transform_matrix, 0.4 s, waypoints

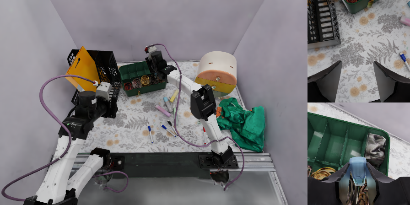R 576 46 153, 85 33 -41, 42 -90 14, 27. L 228 250 221, 78 -21 -58, -26 -96 0, 58. Camera -129 24 849, 52 2 -86, 0 -100 -2
right matrix: 0.321 0.420 0.849 0.576 0.296 -0.896 0.332 0.046 0.900 0.144 -0.412 0.153; gripper: 0.027
left matrix: 0.564 -0.263 0.783 0.228 -0.154 -0.965 -0.213 0.250 0.811 0.000 -0.585 0.221; gripper: 0.058

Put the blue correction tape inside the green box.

right matrix: 0.152 0.343 0.927 0.624 0.051 -0.939 0.339 0.073 0.987 -0.004 -0.160 0.151; gripper: 0.000
left gripper: 0.057
